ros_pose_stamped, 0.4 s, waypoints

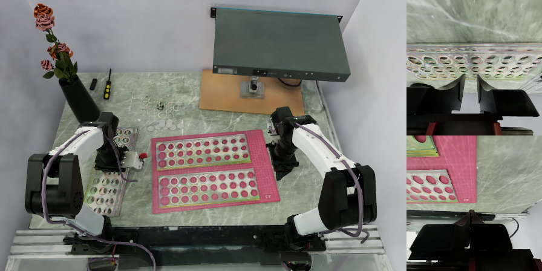R 196 -270 85, -1 0 -100, 9 -100 0, 0. L 257 331 34, 0 1 -100, -99 10 0, 29. Camera -170 6 949, 52 -2 -85, -2 -100 1
right_pose: {position: {x: 0.1956, y: -0.2697, z: 0.0853}, orientation: {x: 0.999, y: 0.044, z: -0.007, w: 0.001}}
right_gripper: {position: 0.0000}
left_pose: {position: {x: 0.2572, y: 0.3308, z: 0.0340}, orientation: {x: -0.670, y: 0.742, z: 0.000, w: 0.003}}
left_gripper: {position: 0.0287}

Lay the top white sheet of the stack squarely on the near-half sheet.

right_pose: {position: {x: 0.1958, y: -0.2697, z: 0.0853}, orientation: {x: 0.999, y: 0.044, z: -0.008, w: 0.001}}
left_pose: {position: {x: 0.2617, y: 0.3296, z: 0.0132}, orientation: {x: -0.673, y: 0.740, z: 0.002, w: 0.002}}
left_gripper: {position: 0.0281}
